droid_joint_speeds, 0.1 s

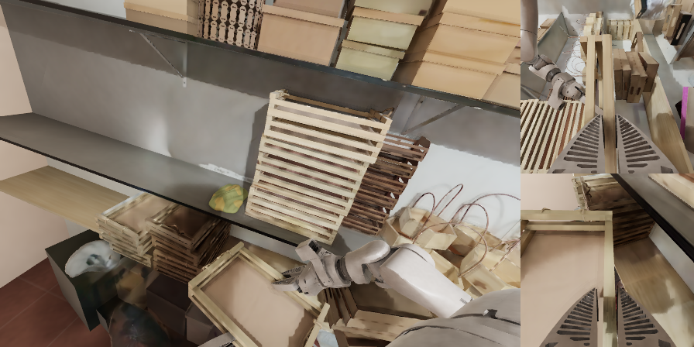R joints -103 -43 39 -134 31 -52 32, 369 -366 314, 52 27 -81, 46 -89 0, 32. L joints 40 35 65 -78 83 -27 44, 281 -167 294, 11 -99 3, 0 -3 -100, 20. Base. Head -29 31. Camera 61 -2 925, 74 -48 -46, -44 -87 20

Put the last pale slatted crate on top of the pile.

[-0.03, 0.03, 0.04, -0.04, 0.00, -0.01, 0.00, 0.60, 0.00, 0.00, 0.00, 0.00, 0.00, 0.00, 0.00, 1.00, 0.000, 0.000, 0.00, 0.00, 0.00]
